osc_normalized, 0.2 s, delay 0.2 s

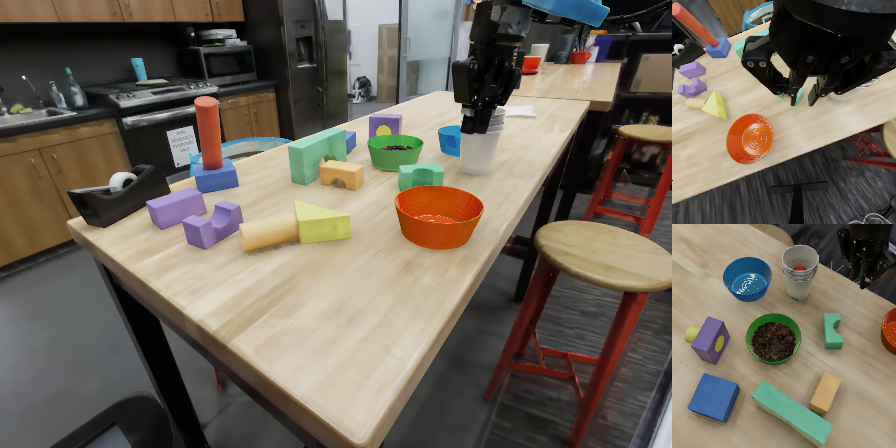R 411 -104 124, 1 16 -99, -17 -97 -16, 28. Camera 151 420 262, 66 -57 -49, -67 -74 -4

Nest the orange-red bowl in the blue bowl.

[-0.035, 0.079, -0.053, 0.028, 0.001, -0.007, 0.37]
